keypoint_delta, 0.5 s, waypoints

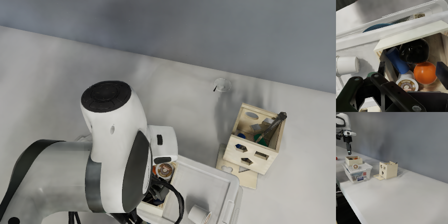R -60 644 228, 8 100 -1, -78 7 62, 75. Camera 869, -1 83 56, 100 1 0

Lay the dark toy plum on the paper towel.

R495509504484504502493498498
